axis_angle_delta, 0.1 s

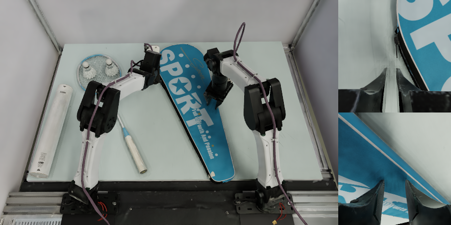R 392 -158 41, 5 -8 -100, -55 -83 4, 32. L 543 101 35, 75 -2 -66, -3 -100 -1, 11. Camera -183 3 947, 51 2 -86, 0 -100 -2

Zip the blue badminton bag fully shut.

right position: -0.4 1.0 -0.5; rotation: 0.86 0.31 0.41 3.0; gripper: 3.2
left position: 0.6 -0.3 -0.5; rotation: 0.37 -0.25 -0.90 0.2; gripper: 1.1
